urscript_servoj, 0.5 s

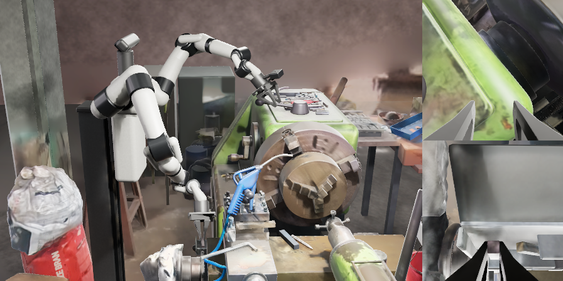R joints -38 31 -101 -94 -60 80 -77, 298 -222 -332, 10 -60 -80, 98 17 0, 9. L joints 34 148 76 -107 132 44 14, 554 145 88, 65 -13 -75, -46 -85 -25, 32. Camera 494 -1751 610, -10 93 -34, 99 11 0
servoj([-0.6609, 0.5476, -1.7562, -1.6328, -1.0425, 1.3891, -1.3457]) # right
rq_move(229) # right
servoj([0.5867, 2.5830, 1.3219, -1.8696, 2.3104, 0.7662, 0.2483]) # left
rq_move(163) # left

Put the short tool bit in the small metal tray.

servoj([-0.6609, 0.5476, -1.7522, -1.6264, -1.0454, 1.3822, -1.3457]) # right
rq_move(255) # right
servoj([0.5889, 2.5822, 1.3231, -1.8709, 2.3126, 0.7658, 0.2555]) # left
rq_move(158) # left
